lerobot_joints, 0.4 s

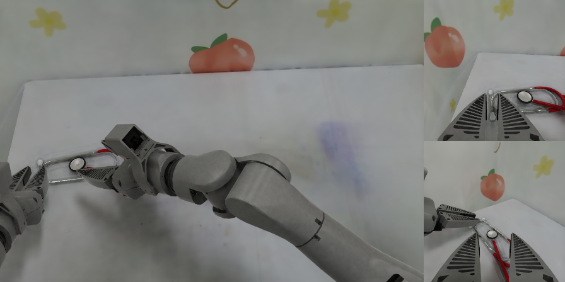R joints -52 -24 -43 -124 34 -60 -2, 492 175 85, 49 69 -54, 82 -57 2, 66. L joints 97 8 -14 -142 -12 61 -3, 498 310 35, 82 1 -57, 2 -100 1, 23. Camera 31 -21 828, 55 -4 -84, -7 -100 0
{"right_j1.pos": -52.0, "right_j2.pos": -23.7, "right_j3.pos": -43.0, "right_j4.pos": -124.2, "right_j5.pos": 33.8, "right_j6.pos": -60.0, "right_j7.pos": -2.2, "right_grip.pos": 55, "left_j1.pos": 96.9, "left_j2.pos": 7.5, "left_j3.pos": -13.7, "left_j4.pos": -142.1, "left_j5.pos": -12.4, "left_j6.pos": 61.1, "left_j7.pos": -3.4, "left_grip.pos": 19}

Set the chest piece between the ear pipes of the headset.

{"right_j1.pos": -65.8, "right_j2.pos": -30.4, "right_j3.pos": -35.1, "right_j4.pos": -139.6, "right_j5.pos": 35.7, "right_j6.pos": -59.6, "right_j7.pos": -7.0, "right_grip.pos": 58, "left_j1.pos": 105.9, "left_j2.pos": 5.0, "left_j3.pos": -17.9, "left_j4.pos": -155.9, "left_j5.pos": -14.0, "left_j6.pos": 63.2, "left_j7.pos": -4.2, "left_grip.pos": 53}
